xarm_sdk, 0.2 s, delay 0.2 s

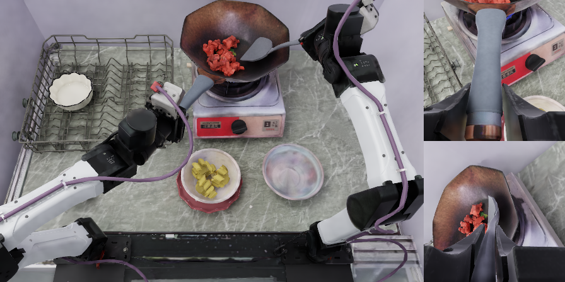R 446 -242 372, 92 -11 -38, -33 -73 -60, 12. L 287 74 258, 86 -46 -22, -47 -88 -1, 35. Camera -179 23 956, 48 -4 -87, -1 -100 4
right.set_servo_cartesian([445.7, -241.7, 371.5, -122.3, -45.1, -72.8])
right.set_gripper_position(119)
left.set_servo_cartesian([286.6, 74.0, 258.1, -178.3, -77.0, -29.9])
left.set_gripper_position(332)

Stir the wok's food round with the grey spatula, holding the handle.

right.set_servo_cartesian([453.8, -243.9, 376.8, -117.6, -46.5, -76.2])
right.set_gripper_position(0)
left.set_servo_cartesian([290.5, 72.2, 268.6, -178.2, -79.3, -30.0])
left.set_gripper_position(0)
